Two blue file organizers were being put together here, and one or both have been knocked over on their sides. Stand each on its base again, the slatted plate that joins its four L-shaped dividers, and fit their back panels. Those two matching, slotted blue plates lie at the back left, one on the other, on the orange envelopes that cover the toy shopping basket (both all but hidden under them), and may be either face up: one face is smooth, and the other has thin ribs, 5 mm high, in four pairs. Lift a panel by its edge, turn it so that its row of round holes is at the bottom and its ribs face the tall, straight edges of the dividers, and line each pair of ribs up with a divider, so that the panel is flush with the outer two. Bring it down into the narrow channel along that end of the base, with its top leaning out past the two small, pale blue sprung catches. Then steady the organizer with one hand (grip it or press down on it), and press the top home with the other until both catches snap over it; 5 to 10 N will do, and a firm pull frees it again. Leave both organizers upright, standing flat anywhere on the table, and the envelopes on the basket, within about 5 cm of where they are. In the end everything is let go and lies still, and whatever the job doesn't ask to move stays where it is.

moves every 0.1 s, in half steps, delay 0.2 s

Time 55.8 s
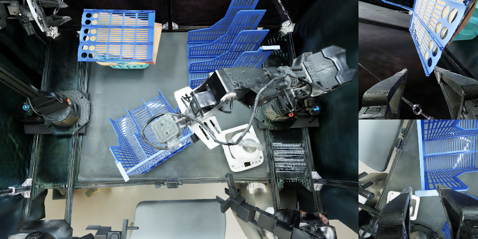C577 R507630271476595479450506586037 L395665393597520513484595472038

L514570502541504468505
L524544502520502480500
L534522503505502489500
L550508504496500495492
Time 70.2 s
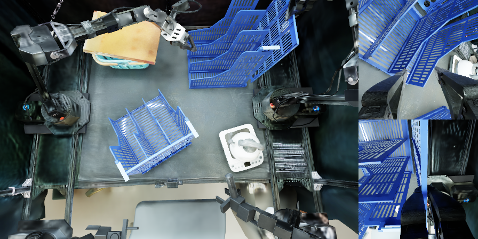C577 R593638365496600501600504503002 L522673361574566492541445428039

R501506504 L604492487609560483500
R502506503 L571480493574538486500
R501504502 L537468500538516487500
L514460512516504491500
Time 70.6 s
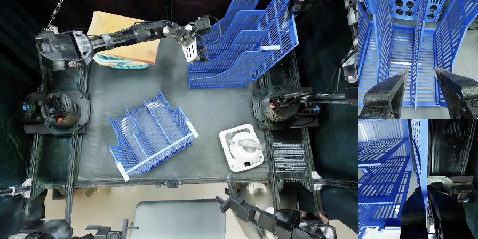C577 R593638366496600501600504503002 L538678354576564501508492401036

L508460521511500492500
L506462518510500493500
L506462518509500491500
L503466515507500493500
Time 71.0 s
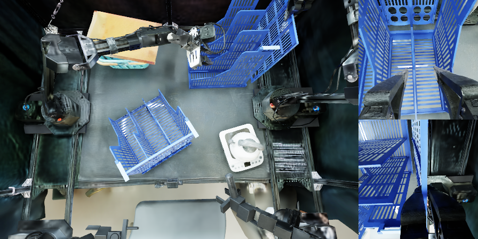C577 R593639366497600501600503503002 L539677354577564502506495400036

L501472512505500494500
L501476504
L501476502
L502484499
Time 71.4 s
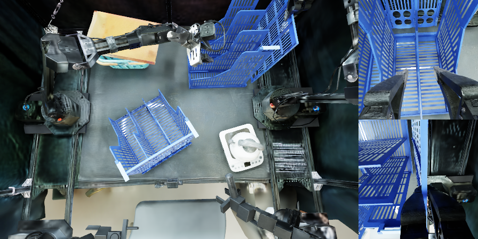C577 R593639366497600500600503503002 L539675356578562504506498400036

L502492499
hold
hold
hold
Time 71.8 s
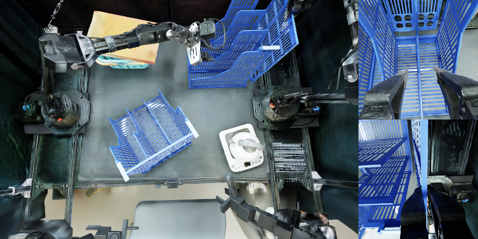C577 R593639366497600500600503503002 L539673356579561504506498400036

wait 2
R494500499 L522510504
R486498498 L544524506
R480498497 L554548506
R479496498501502502498 L552568500497500507500
R480498500 L543564494497500507493
R482498503 L536556489496502505493
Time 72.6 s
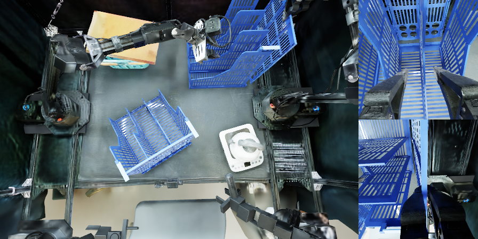C577 R590639365497600500600503504002 L547674359580559505507500400036

R484498502 L522544489496502505492
R486498501 L510538493496500505495
R487498502 L503530493498500504494
R487498502 L503530493
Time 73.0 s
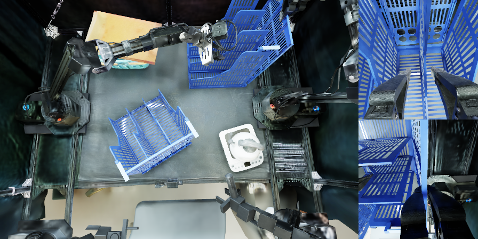C577 R588639365497600500600503504002 L551678359580559505507499400026

R491498501 L501530492498500504494
R494498502 L503532490497500507495
R497498502 L502526489498502504480
R497498502 L501516494500502503482
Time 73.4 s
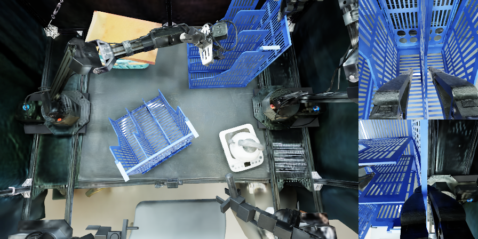C577 R587639365496600500600503504002 L552680358580560505507499400013

R497498502 L499508498498500501494
R497498502 L498510501
R497498502 L498510504
L498510501
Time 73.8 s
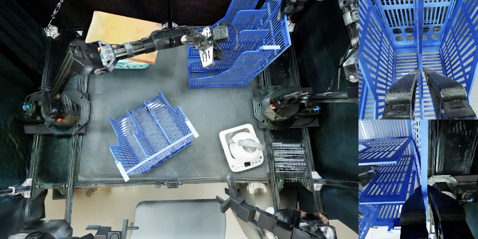C577 R587639365496600501600504503002 L552680357580560504506498400002

L498508501
L498508501
L498506501
L498508501
L498506501
L500506503
L498506501
L498506501
L498506501
L498506501
L498506501
L500506500
L498506501
L499506498
R496504501499502498498 L500508500
R490506503 L500506500
R490514503 L500506500
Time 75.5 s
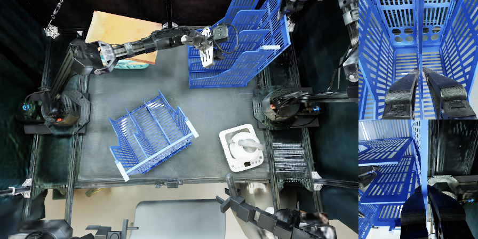C577 R586639365496600501600504503002 L552680357580560504506498400002

R492518503 L500506500
R497530502 L500506500
R500542500 L500506500
R500542497 L500506500
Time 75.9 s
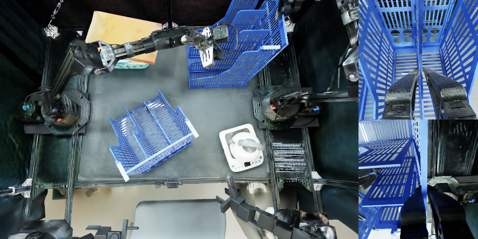C577 R585641366497600501600503502003 L552680357580560504506498400002

R502538496 L500506500
R502528496 L500506500
R502516496 L498506501
R496510495498502497498 L498506501
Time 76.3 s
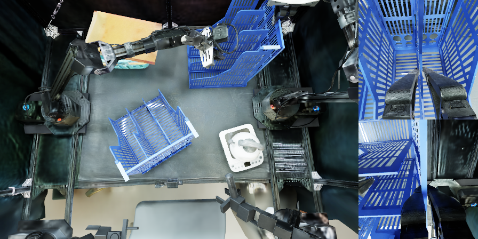C577 R585646366497600502600503503003 L552680357580560504506498400002

R494508495498502494498 L499506498
R479508495497502490498 L499506498
R469504495497500485498 L500506500
R462506495496500484498 L498506501
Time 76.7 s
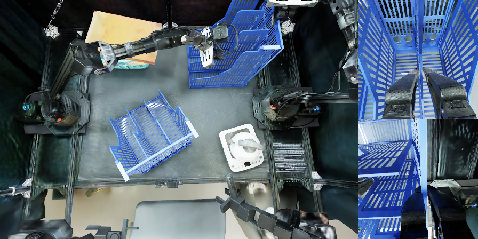C577 R584646366499600503600501503003 L552680357580560504506498400002

R462506495498500484498 L500506500
R466506495499498488498 L500506500
R469506495498496494498 L500506500
R484506494 L500506500
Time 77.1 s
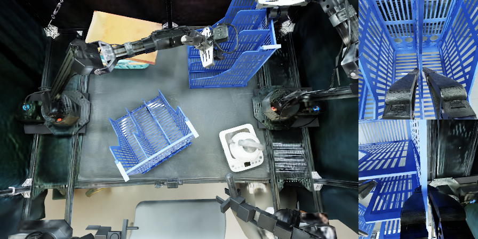C577 R578645366508600503600492503003 L552680357580560504506498400002

R489506495 L500506500
R495502496497500500498 L500506500
R500498497 L500506500
L500506500
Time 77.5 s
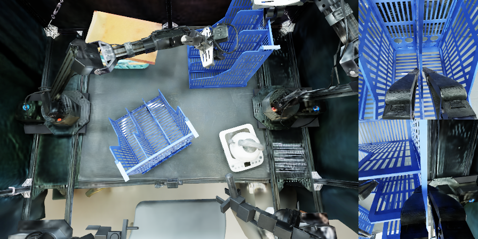C577 R578645366510600502599490503003 L552680357580560504506498400002

L500506500
L500506500
L500508500
L500506500
L500508500
L500508500
L500508500
L500508500
L500508500
L500508500
L500508500
L500508500
R497498500500500500515 L497506500501500502516
R497496500500500500515 L496506501501500502516
R500496500500500500528 L494504499501500502529
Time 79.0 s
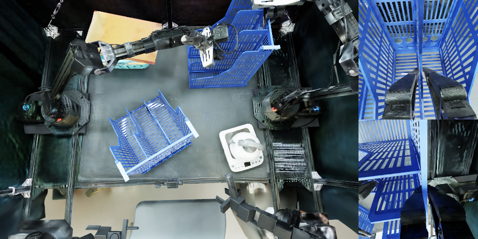C577 R578645365510600501600490503005 L552680357580560504506498400005

R505496504500502497518 L498486497502502499519
R504488505502502496515 L490472497500502497515
R504478505502502496506 L483462497500500497506
R502460506 L467444499
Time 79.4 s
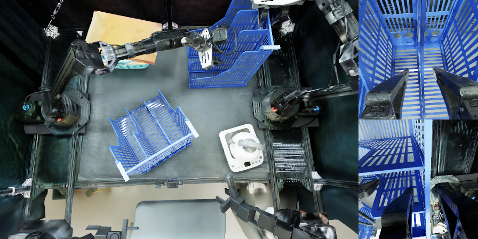C577 R577644365509600500600491504035 L551685357578563503506498400036

R502448506 L458416500504500492500
R501430504 L445398503504500492500
R501418504 L434394501504500492500
R504444505 L452414502504500492500
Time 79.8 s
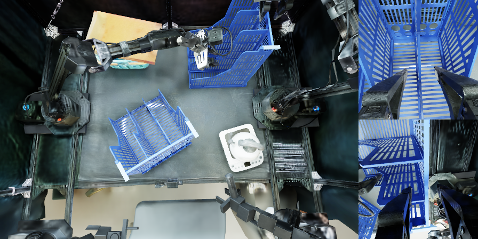C577 R576635365508600500600492504037 L544682356577564503506497400038

R505476504 L477438499503500493500
R506494505 L493458497503500493500
R506500505 L498462497503500493500
R506502505 L499460496503502493500
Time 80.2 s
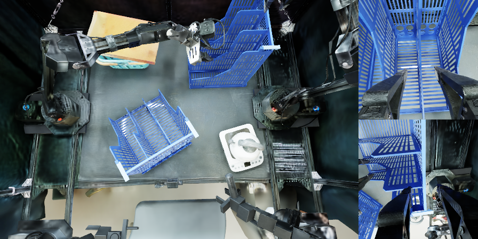C577 R575628365509600500600491504037 L538676357577564503507497400038

R505502506 L499456498503502493500
R504502505 L500466500504500495500
R502500503 L502478499
L501490502
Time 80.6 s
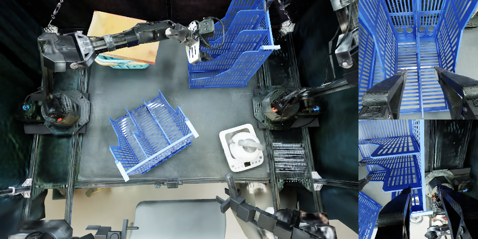C577 R576628365510600501599490503037 L538672357578562504506498400038

L502496499
hold
hold
hold
hold
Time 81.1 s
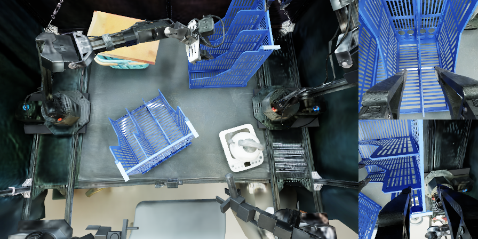C577 R576628365510599501599490503037 L538671357579561504507499400038

hold
hold
hold
hold
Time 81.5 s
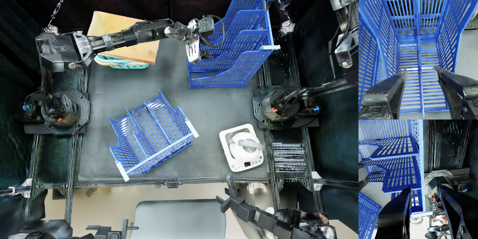C577 R576628365510599501599490503037 L538671357579561505507499400038

hold
hold
hold
hold
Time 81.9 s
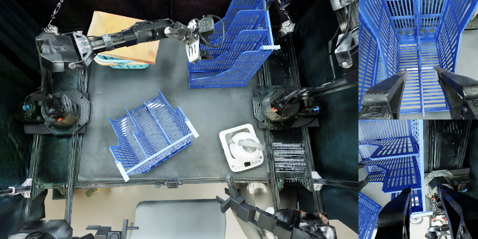C577 R576628365510599501599490503037 L538671357579561505507499400039

hold
hold
hold
hold
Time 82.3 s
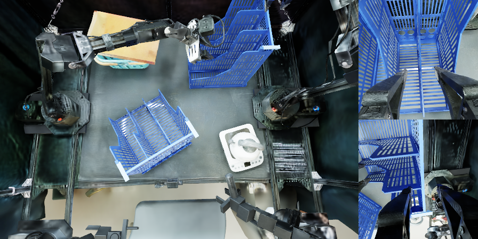C577 R576628365510599501599490503037 L538671357579561505507499400039

done
